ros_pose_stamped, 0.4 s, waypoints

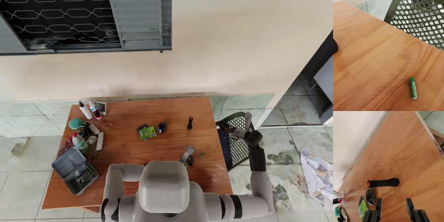R 509 -346 200, 67 47 -58, -29 -55 -78, 39. L 363 -155 14, 56 -52 -65, -68 -74 0, 9. Camera -98 1 1250, 57 0 -82, -2 -100 -2
right_pose: {position: {x: 0.5085, y: -0.3463, z: 0.2002}, orientation: {x: -0.839, y: 0.293, z: -0.269, w: 0.371}}
right_gripper: {position: 0.0393}
left_pose: {position: {x: 0.3626, y: -0.1552, z: 0.0140}, orientation: {x: 0.846, y: -0.330, z: 0.391, w: 0.153}}
left_gripper: {position: 0.0094}

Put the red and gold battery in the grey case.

right_pose: {position: {x: 0.5084, y: -0.3460, z: 0.1999}, orientation: {x: -0.840, y: 0.293, z: -0.268, w: 0.371}}
right_gripper: {position: 0.0402}
left_pose: {position: {x: 0.3633, y: -0.1545, z: 0.0566}, orientation: {x: 0.845, y: -0.329, z: 0.393, w: 0.155}}
left_gripper: {position: 0.0000}
